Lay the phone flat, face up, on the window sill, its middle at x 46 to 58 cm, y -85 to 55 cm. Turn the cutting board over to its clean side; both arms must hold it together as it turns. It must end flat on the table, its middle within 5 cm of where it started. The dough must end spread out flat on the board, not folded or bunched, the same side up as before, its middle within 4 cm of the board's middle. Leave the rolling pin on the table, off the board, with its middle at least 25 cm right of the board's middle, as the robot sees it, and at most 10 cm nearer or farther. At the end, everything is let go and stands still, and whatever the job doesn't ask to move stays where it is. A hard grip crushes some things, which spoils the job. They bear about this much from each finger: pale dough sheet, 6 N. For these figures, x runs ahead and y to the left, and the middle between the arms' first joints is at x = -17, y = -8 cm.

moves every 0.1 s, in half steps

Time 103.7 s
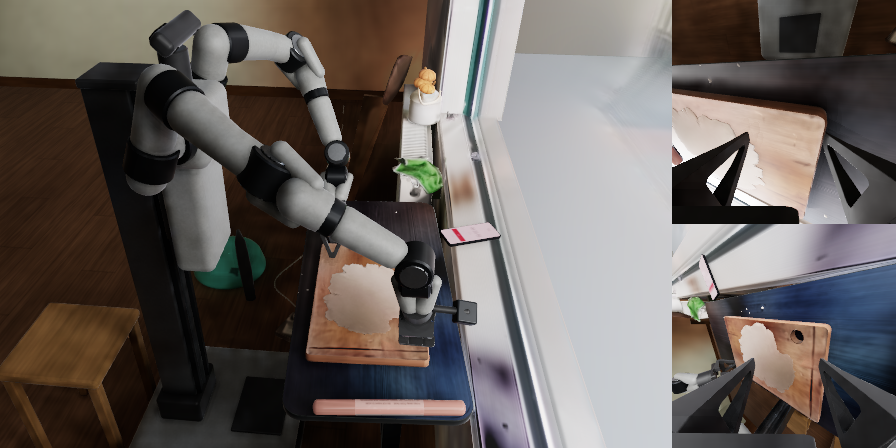C535 R544702456518581556489558419079e474612448 L500725542497594467506533594089e473610603

L515492448492502499500
L512486444490502499500
L512480440490502499500
L518478420488502499500e522512478
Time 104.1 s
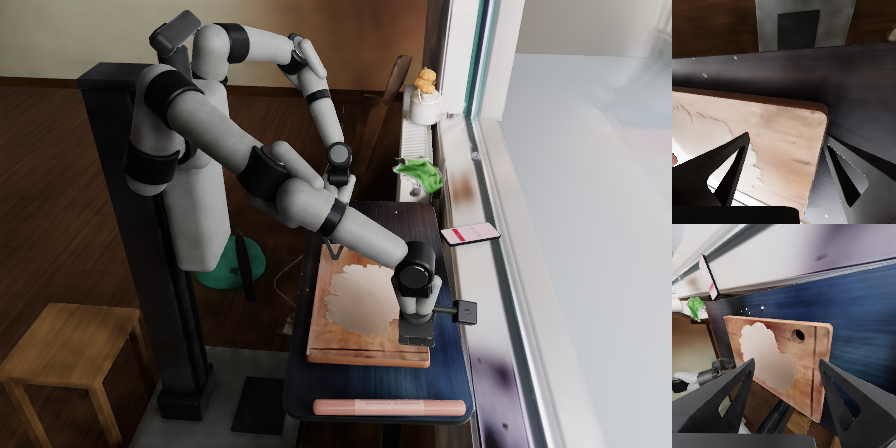C535 R544702456518581556489558419079e474612448 L501725541497595469506531595089e474611602

L515482426488502499500e520512480
L514482424488502499500
L508478437488502499500
L510474425486502499500e516508482
